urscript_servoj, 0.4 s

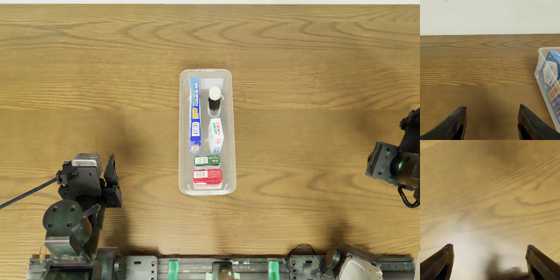R joints -20 60 61 -70 -1 -2, 207 -324 211, 33 -11 -94, -33 -94 0, 59. L joints 0 8 20 -31 0 0, 217 250 212, 95 0 -33, 0 -100 0, 40. Camera 30 35 893, 32 -1 -95, 0 -100 1
servoj([-0.3444, 1.0399, 1.0582, -1.2174, -0.0132, -0.0377]) # right
rq_move(95) # right
servoj([-0.0063, 0.1351, 0.3551, -0.5411, 0.0078, -0.0076]) # left
rq_move(146) # left

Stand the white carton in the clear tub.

halt
